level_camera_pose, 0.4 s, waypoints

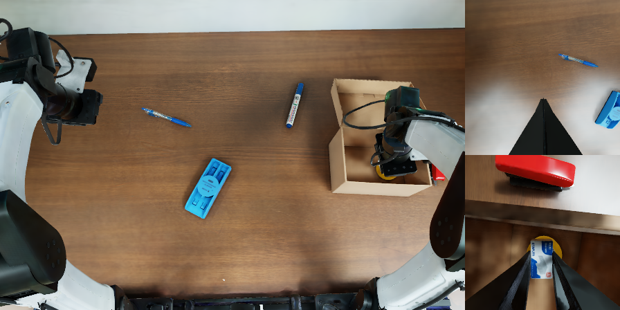R 398 754 264, 36 93 2, 5 0 -100, 30. L -303 628 334, 4 95 31, 100 -1 -9, 0. Camera 791, 1 94 35, 100 -1 0
R599688316536593502505500400030 L424657334504595531600499491000

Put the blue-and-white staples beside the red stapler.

R599677316536593503505501400014 L424657334503595532600499492000
